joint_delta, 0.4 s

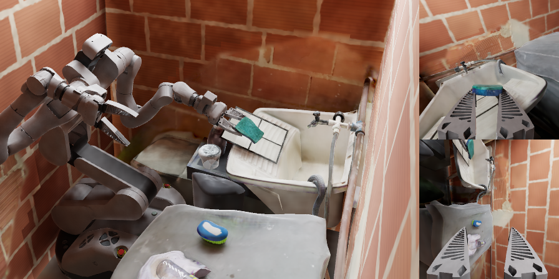R joints -99 -46 124 -167 28 -38 70, 328 -344 292, 94 -2 -35, 35 -3 94, 119. L joints 61 1 9 -151 39 54 -37, 579 142 60, 95 -22 -21, -29 -89 -35, 65. Camera 983 -1406 1088, -28 78 -56, 94 34 0

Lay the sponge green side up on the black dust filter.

L502379458499425550545496
